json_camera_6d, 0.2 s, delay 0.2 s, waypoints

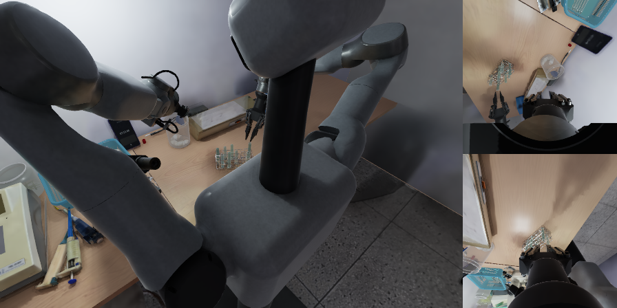R 72 -64 971, -30 90 31, 80 41 -43, 22. L -177 -163 878, 11 -5 99, -84 -54 7, 28. Camera 733, 0 -73 -69
{"right": {"position": [0.072, -0.064, 0.971], "rotation": [0.517, -0.115, 0.849, 0.802, 0.413, -0.432], "gripper": 0.022}, "left": {"position": [-0.177, -0.163, 0.878], "rotation": [-0.530, 0.842, 0.101, -0.841, -0.537, 0.067], "gripper": 0.028}}

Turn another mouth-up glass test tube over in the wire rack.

{"right": {"position": [0.074, -0.061, 0.973], "rotation": [0.515, -0.112, 0.850, 0.804, 0.408, -0.433], "gripper": 0.022}, "left": {"position": [-0.176, -0.164, 0.878], "rotation": [-0.524, 0.846, 0.102, -0.845, -0.531, 0.065], "gripper": 0.028}}
